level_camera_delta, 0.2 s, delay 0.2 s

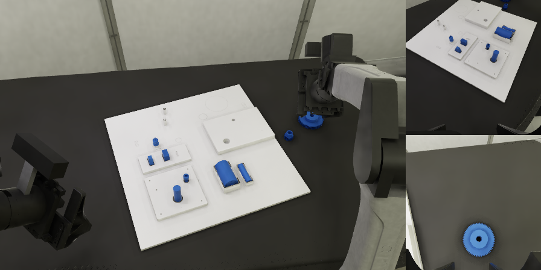R 258 647 637, 4 77 64, 100 0 -7, 49. L -235 588 333, 48 65 58, 78 -2 -63, 73. Camera 711, -1 75 66, 100 1 0

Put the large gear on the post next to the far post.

R508499506502503500499 L500500500500500500501
